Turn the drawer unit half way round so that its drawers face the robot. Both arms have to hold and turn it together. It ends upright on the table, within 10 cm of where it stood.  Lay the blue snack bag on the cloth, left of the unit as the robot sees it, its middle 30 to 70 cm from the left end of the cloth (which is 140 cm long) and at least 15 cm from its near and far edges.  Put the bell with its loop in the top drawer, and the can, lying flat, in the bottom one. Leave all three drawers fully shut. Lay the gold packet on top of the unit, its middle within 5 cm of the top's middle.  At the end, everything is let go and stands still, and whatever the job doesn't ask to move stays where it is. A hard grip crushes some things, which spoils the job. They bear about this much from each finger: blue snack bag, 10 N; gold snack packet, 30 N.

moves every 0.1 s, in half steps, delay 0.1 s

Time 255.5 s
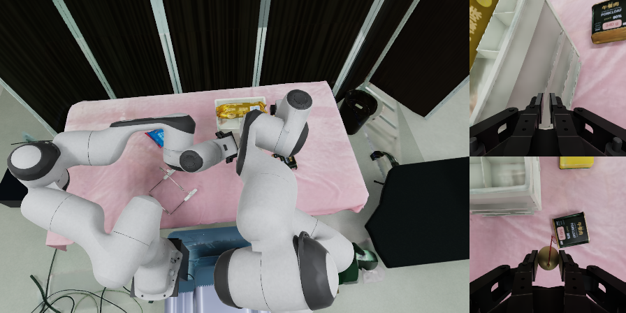C562 R543726385498598518600501506026e516632262 L498744394536572560536548420009e361683336

R508498515e486498521
R509498513498496500490
R505498509
R502500504 Le504486500
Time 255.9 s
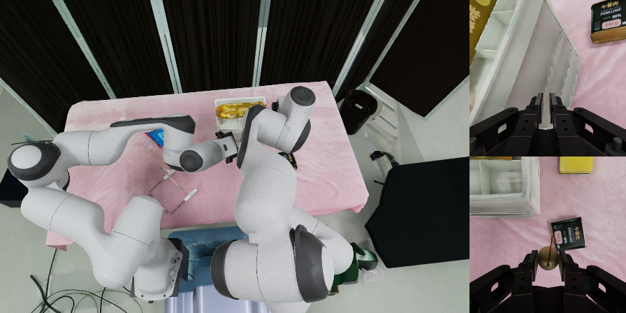C562 R544725387497598518600501509026e515632264 L498744394536572559536548420009e361683336

Le504486500
hold
hold
hold
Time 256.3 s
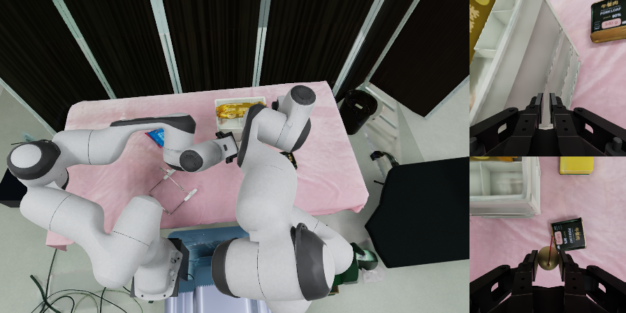C562 R544725387497598518600501509026e515631265 L498745394536572559536548420009e362682336

hold
hold
hold
hold
